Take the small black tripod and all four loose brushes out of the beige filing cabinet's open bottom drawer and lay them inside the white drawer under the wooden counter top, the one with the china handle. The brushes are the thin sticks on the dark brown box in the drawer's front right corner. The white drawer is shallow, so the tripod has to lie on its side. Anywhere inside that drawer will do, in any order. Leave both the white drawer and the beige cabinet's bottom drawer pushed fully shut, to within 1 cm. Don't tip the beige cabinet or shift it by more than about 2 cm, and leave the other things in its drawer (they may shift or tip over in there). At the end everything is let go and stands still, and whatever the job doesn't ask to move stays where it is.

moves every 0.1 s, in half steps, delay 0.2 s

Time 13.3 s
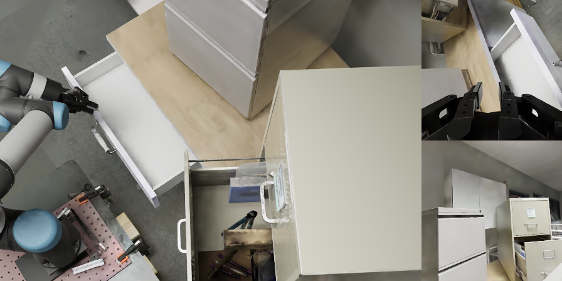C568 R409860422578562492437578494024

R594288478514522527500
R597292468515524529500
R605300450515524529500
R609308436516526531500
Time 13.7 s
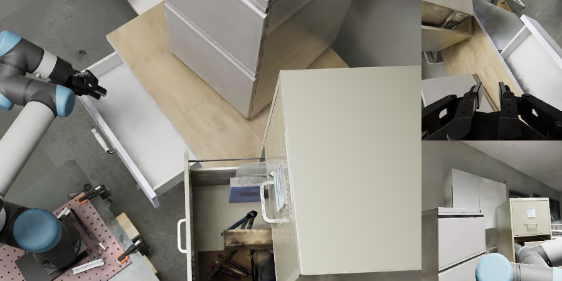C568 R420835421570571488429570505024

R616322415516526532500
R620334398516526532500
R623354378516526532500
R626370362516526532500
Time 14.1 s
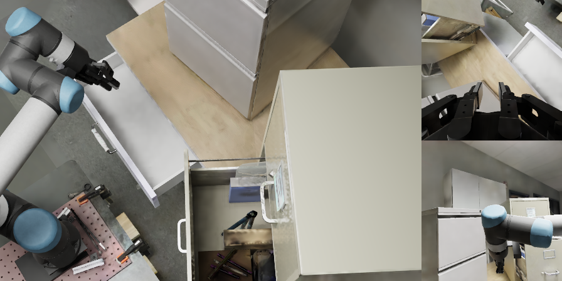C568 R433812414559580486422560516024

R624392345516526531500
R624412333516526531500
R620434322515526529500
R619450313515524529500
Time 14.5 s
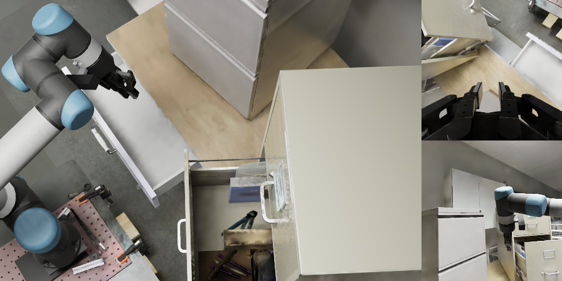C568 R449796399545588485417548529024

R615468308514524527500
R613480305514522527500
R610490302513522525500
R609496300513522525500
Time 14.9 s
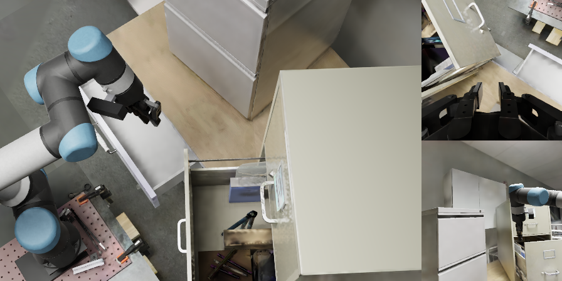C568 R464790377532594486416535540024

R609500300513520525500
R609502300513520525500
R609504298513520525500
R609506298513520525500
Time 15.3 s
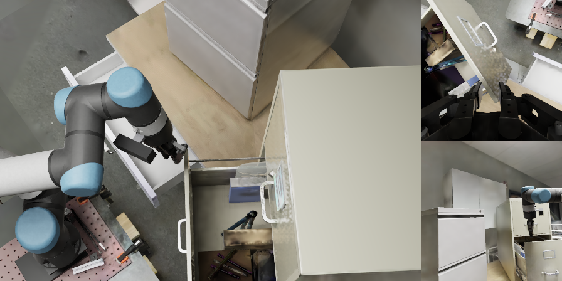C568 R478790353521597488416524549024

R609514300513522525500
R609524300514522527500
R602558313512522526500
R594588327511520524500
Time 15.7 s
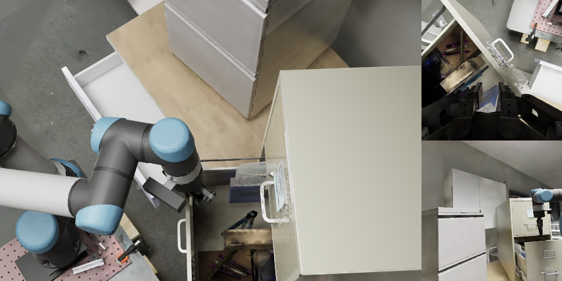C568 R491790329510599492419513557024

R573616364509516518500
R556636398507510512500
R536626436505506507500
R522612462
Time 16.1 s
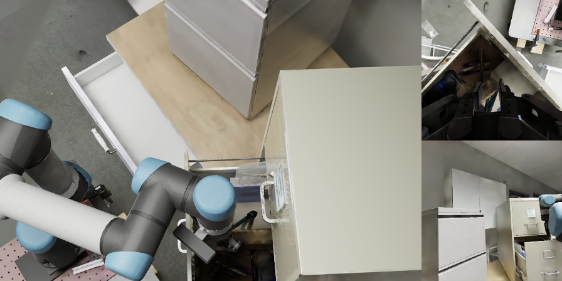C568 R503799308500600496424502564024

R512580481
R505550492
R503528497
R502516499
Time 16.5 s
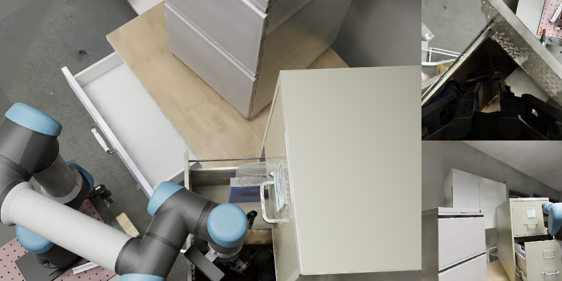C568 R506813301498600497425500566024

R501510502
R501506502
R501504502
hold
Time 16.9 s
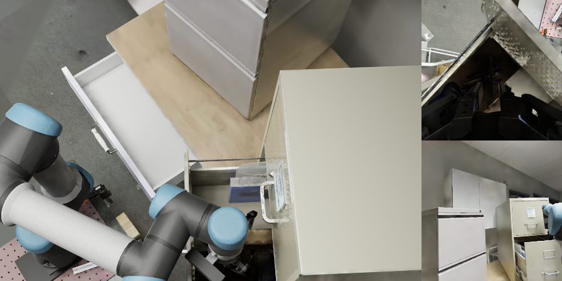C568 R506815301498600497425500566024

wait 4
R500518500
R500536500
R500560500
R500578500
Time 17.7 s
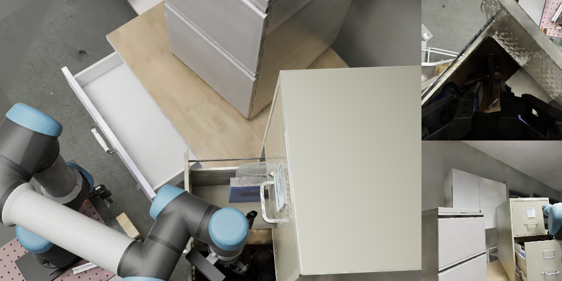C568 R506816301497600498425499566024

R500582500
R501578502
R501566502
R501552502
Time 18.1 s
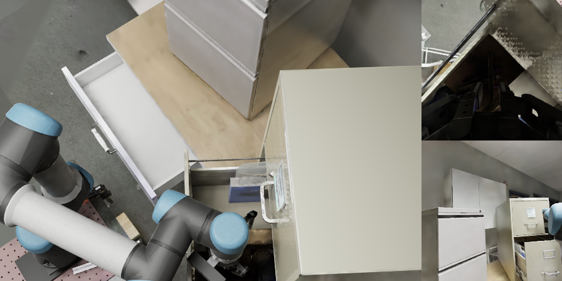C568 R507826301497600498425499566024

R501542502
R500536500
R500526500
R500516500
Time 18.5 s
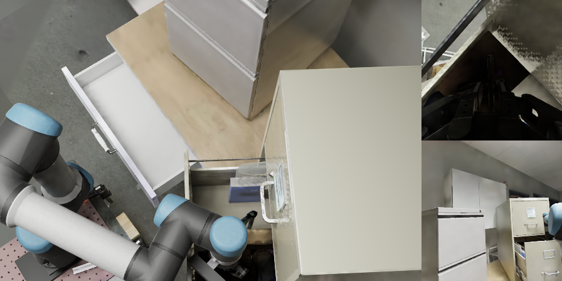C568 R507832301497600498425499566024

R500510500
R500504500
R500502500500500500476
R500502500500500500476
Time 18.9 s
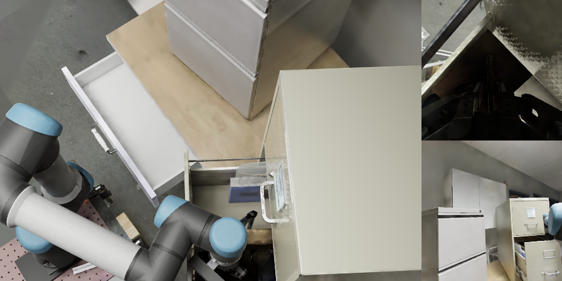C568 R507834301497600498425499566024

R500502500500500500476
hold
R500500500500500500491
R500500500500500500491
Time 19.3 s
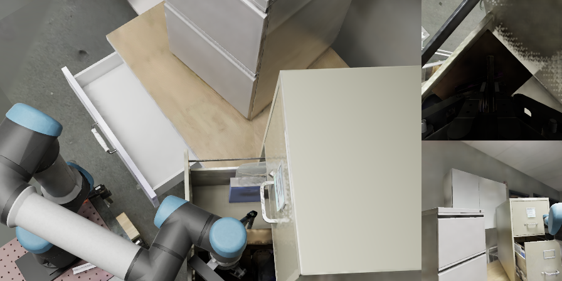C568 R507835301497600498425499566009

R500500500500500500491
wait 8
R500486500
R500472500
R500452500
R500432500
R500414500
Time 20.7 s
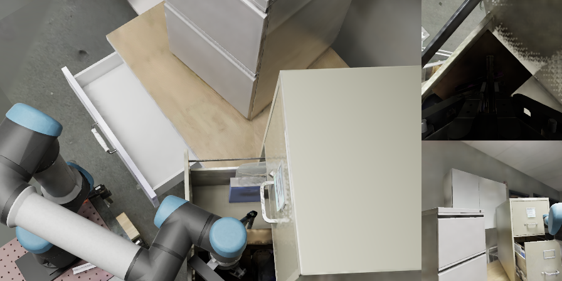C568 R507834301497600498425499566009

R500400500
R500404500
R500414500
R500438500
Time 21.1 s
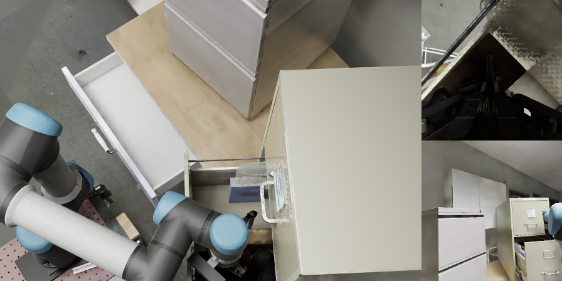C568 R507825301497600498425499566009

R500460500
R500476500
R500486500
R500492500
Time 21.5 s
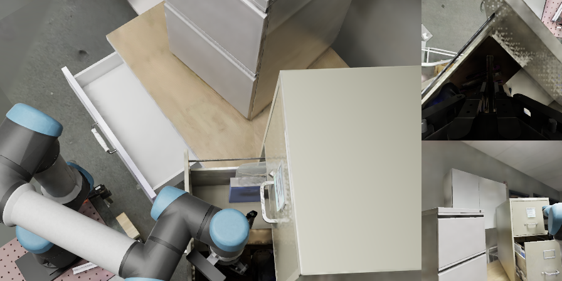C568 R507817301497600498425499566009

hold
hold
hold
hold
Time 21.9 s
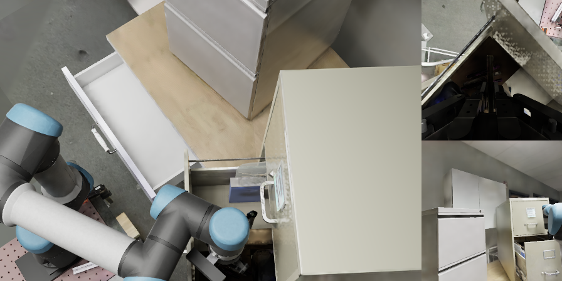C568 R507815301497600498425499566009

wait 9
R499476503
R498450505
R491410521
R483378536
R464368575500488500491
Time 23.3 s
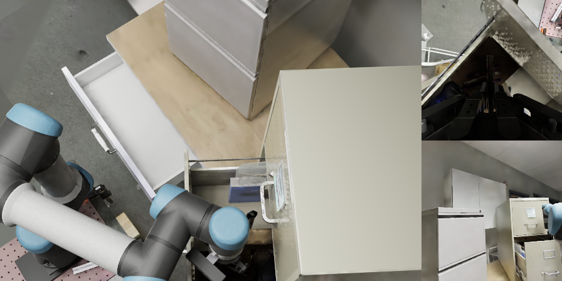C568 R506814302497600498425499566009

R447366609500478500491
R427392644499470498491
R414418670499464498491
R403444687499462498491
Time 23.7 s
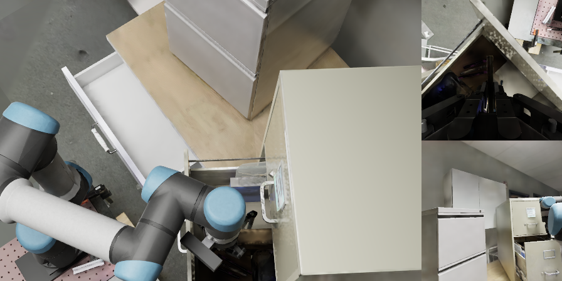C568 R503799309497600498422499563009

R397464696499462498491
R395478701500462500491
R393486701500462500491
R393490701500462500491
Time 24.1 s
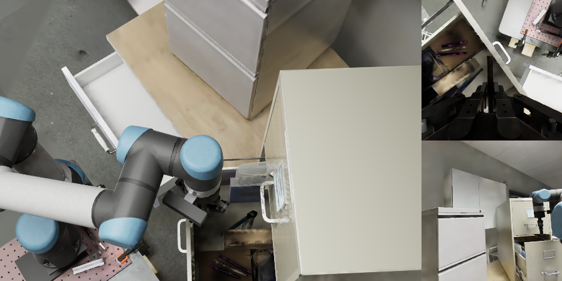C568 R493791331498600497414500550009

R391492702500462500491
R391500702500462500491
R391508702500460500491
R392526700500458500491
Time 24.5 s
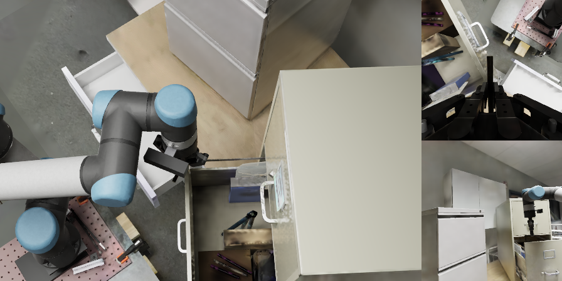C568 R480790355499600497407500536009

R394540699500456500491
R400564691500452500491
R404586685500450500491
R412616667500448500491
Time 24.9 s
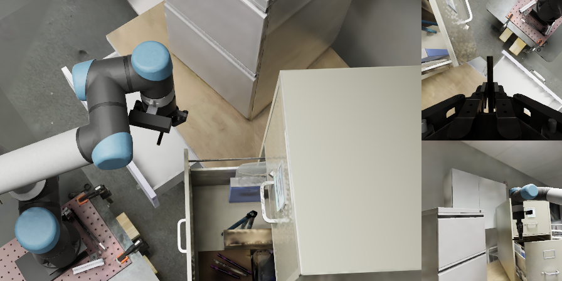C568 R468793380499600497402500519009

R422640652500446500491
R434668627500446500491
R446686607500446500491
R460704581500450500491
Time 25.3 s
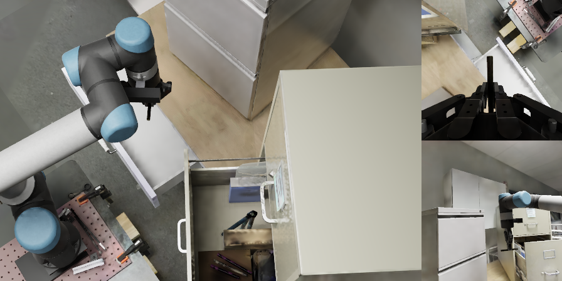C568 R457808402500600497400500495009

R471714560500452500491
R482722537500454500491
R490726519500456500491
R496728506498458501491
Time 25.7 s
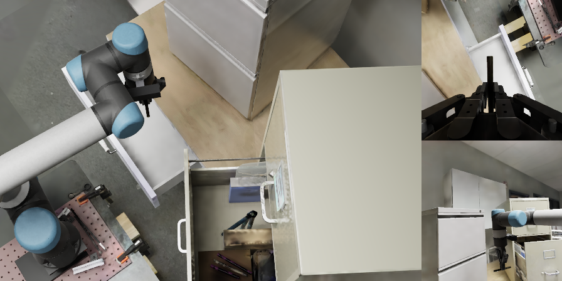C568 R453829411501600497403500477009

R501728497498460501491
R504728492498462501491
R505728490500462500491
R504728488500462500491
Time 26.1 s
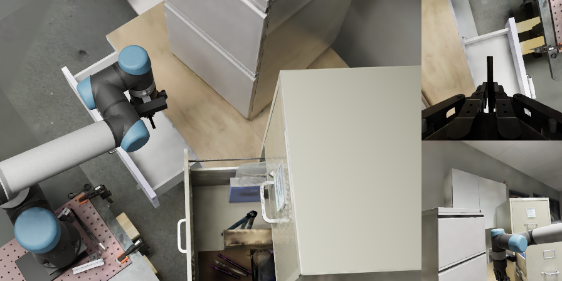C568 R452856413501600497408500460009

R504728488500464500491
R502728489500474500491
R503728490500482500491
R501728491500490500491
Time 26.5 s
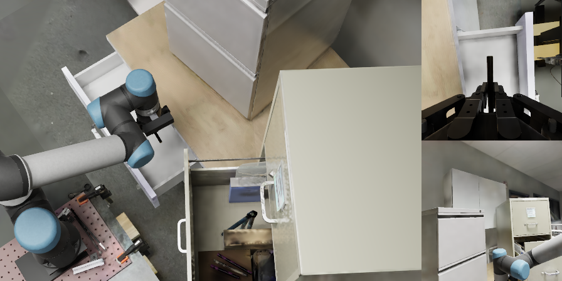C568 R453884412502600497416500446009

R499728492
R500714494
R498702494
R498668494
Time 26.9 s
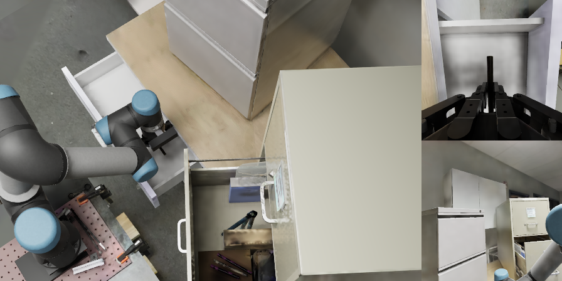C568 R453911412502600497419500441009

R499640496
R499608496
R499584498
R499556498
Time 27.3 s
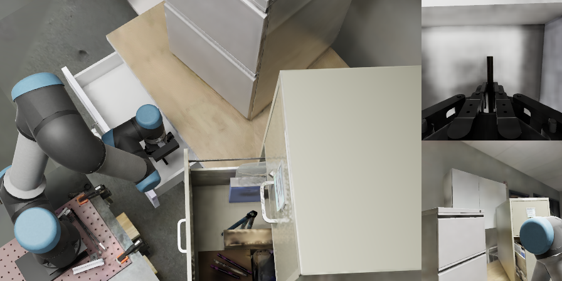C568 R453932411502600497419500441009

R499536498
R500520500500500500519
R502510499500500500519
R502506499500500500519
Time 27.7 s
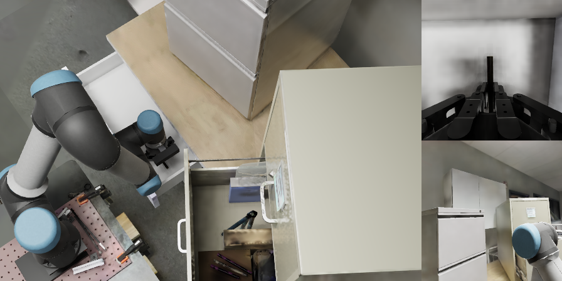C568 R453940411502600497419500441009

R502504499500500500519
R502502499500500500509
hold
hold
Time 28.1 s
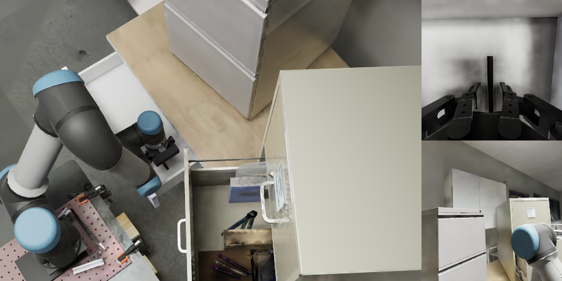C568 R453941411502600497419500441028

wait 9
R500476500
R500452500
R497410499
R492376495497498499500
R486340492497496499500
R481312488497494497500
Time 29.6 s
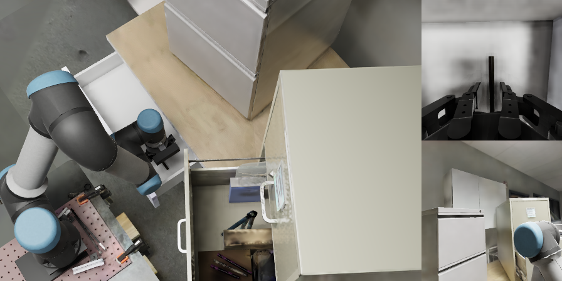C568 R453936411502600497419500441027

R479294489497492497527
R477284489494490496527
R480278492494490496527
R482276496494490496527
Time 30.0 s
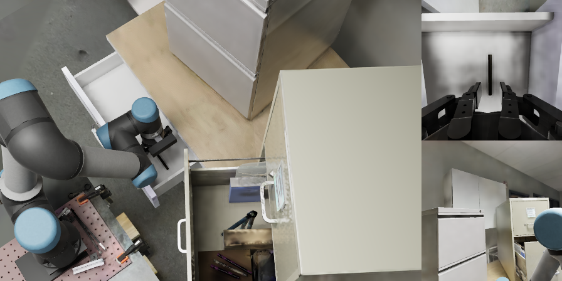C568 R452915410503600496420500439027

R485274501496490495513
R487274505496490495500
R491274510496490495500
R492272512496490495500
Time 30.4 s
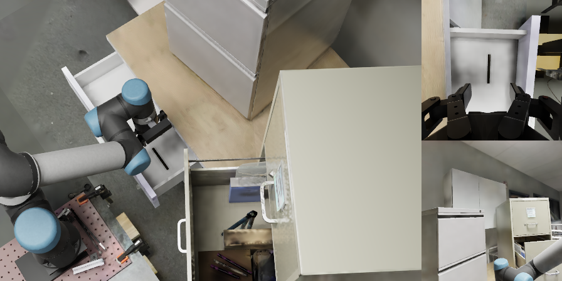C568 R450889410505600494423500436054

R494272513496490495500
R496272512496490495500
R500272506496490495500
R504272499494490496500
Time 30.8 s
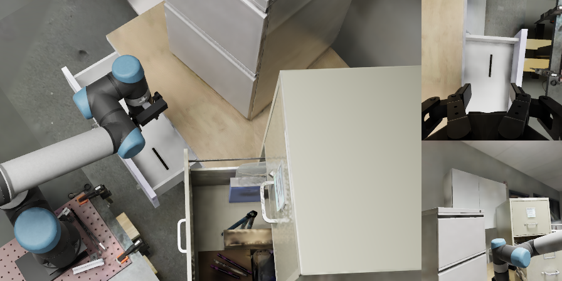C568 R450862411507600493425500433055

R513276483494490496500
R521278469493490494500
R531286446493488494500
R543294426493488494500
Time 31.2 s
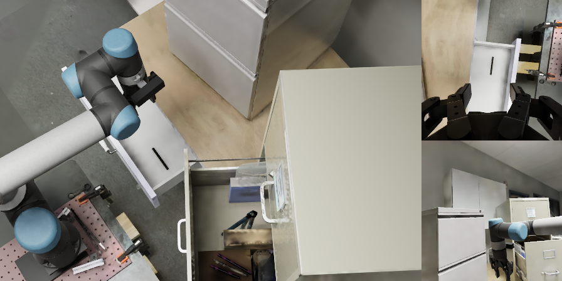C568 R451831411509599491429500430055

R557312400493488494500
R566328380493486494500
R578356354493488494500
R585378338493488494500
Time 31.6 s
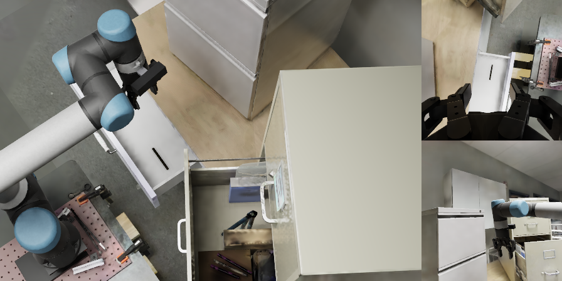C568 R456810403511599489432500427055

R592406323493488494500
R595428313493488494500
R599452306493488494500
R600468303494490496500
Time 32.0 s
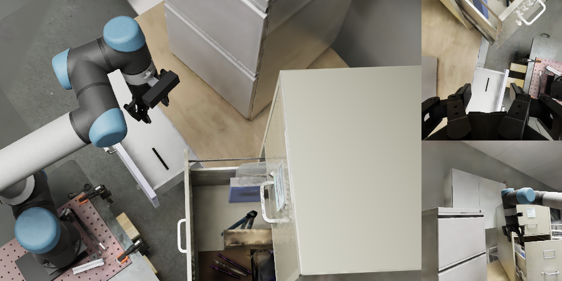C568 R466795385514598487436499423055

R601484301496490495500
R601492301496490495500
R601500299496490495500
R602504298496492495500
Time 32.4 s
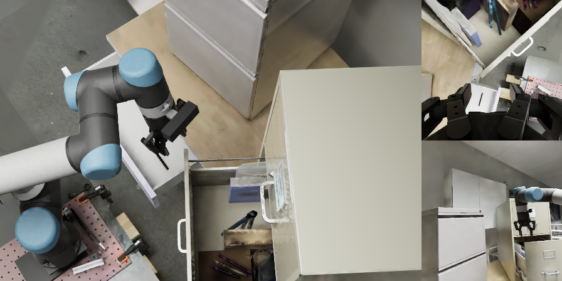C568 R478790362517598486439499421055

R602508298494492496500
R602510298494492496500
R603524300494490496500
R602538302494490496500
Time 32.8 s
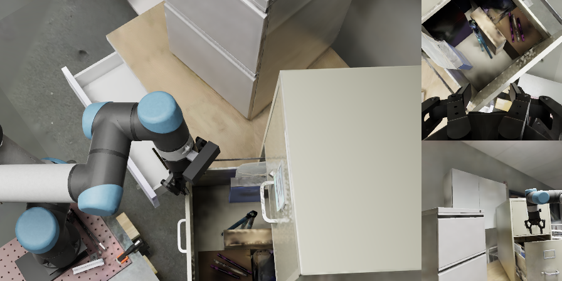C568 R491790338519597485442499418055

R593574319496490495500
R585606337497492497500
R564630374
R546644406
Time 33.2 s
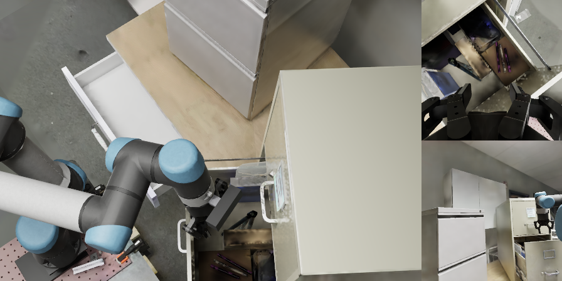C568 R503794315522596483446498416055

R527630441
R515614465
R508580482
R505552490
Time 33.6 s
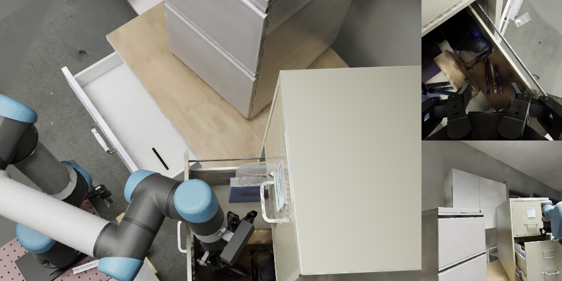C568 R509809302523596483447498415055

R502532495
R501518497
R502512499
R502508499
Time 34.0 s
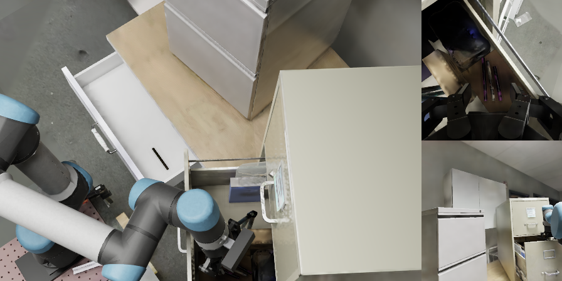C568 R510816300523596483447498415055

R502506499
R500504500
hold
hold
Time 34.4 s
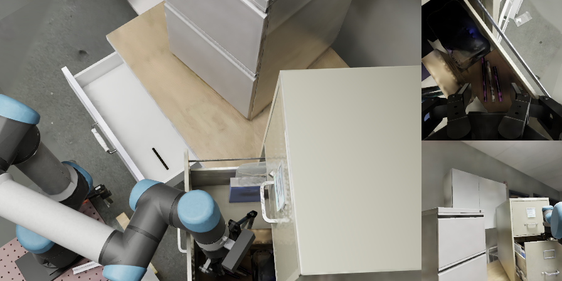C568 R510817300523596483447497415055

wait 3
R500524500
R501548497
R501576497500502500500
R501596497
R501592497
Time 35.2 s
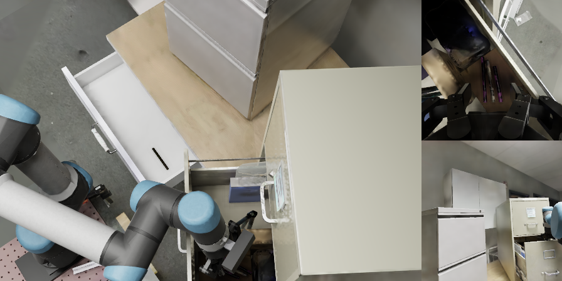C568 R510820300523596483447497415055

R501582497
R499568498
R499556498
R499538498
